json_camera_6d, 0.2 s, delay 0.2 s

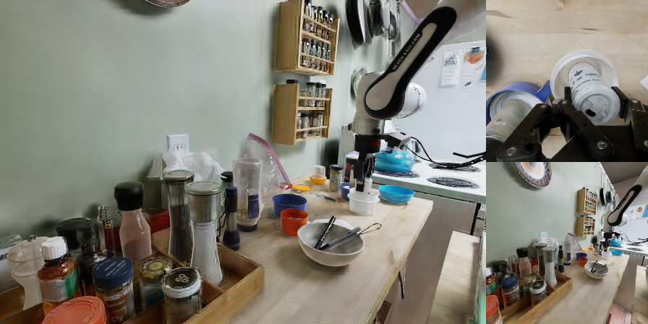R 387 79 828, -1 98 21, -68 15 -72, 49. Camera 334, 1 -98 -21
{"arm": {"position": [0.387, 0.079, 0.828], "rotation": [0.733, 0.151, -0.663, -0.680, 0.149, -0.718], "gripper": 0.049}}

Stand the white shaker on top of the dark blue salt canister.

{"arm": {"position": [0.387, 0.069, 0.827], "rotation": [0.733, 0.151, -0.663, -0.680, 0.149, -0.718], "gripper": 0.008}}
